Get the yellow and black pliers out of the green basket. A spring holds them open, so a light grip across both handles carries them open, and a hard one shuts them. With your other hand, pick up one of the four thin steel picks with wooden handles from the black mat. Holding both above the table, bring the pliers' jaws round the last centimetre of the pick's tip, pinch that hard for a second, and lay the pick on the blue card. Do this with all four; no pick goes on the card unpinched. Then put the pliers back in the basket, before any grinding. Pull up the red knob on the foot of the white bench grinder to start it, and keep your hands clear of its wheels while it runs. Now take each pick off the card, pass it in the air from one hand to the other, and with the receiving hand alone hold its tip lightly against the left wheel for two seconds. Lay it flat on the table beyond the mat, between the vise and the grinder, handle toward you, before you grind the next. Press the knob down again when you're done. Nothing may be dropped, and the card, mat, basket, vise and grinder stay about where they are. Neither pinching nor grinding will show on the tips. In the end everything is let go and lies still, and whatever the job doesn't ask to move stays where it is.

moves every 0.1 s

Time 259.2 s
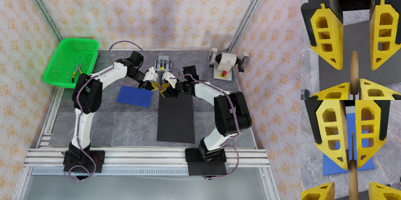C560 R515701380420555525531502595031 L511700381582554479471506405006

R500500500500500500469
R500500500500500500489
R500500499499500500493
R500500499499500500493
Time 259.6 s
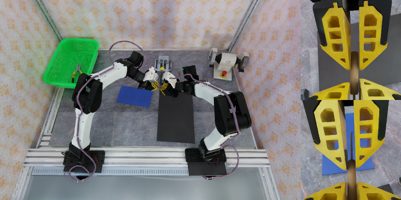C560 R515701380420555525531502595008 L511700381582554478471506405006

R500500499499500500493
hold
hold
hold
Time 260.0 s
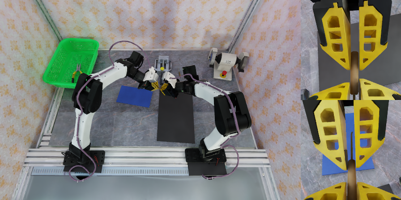C560 R515701380420555525531502595008 L511700381582554478471506405006

hold
hold
hold
hold
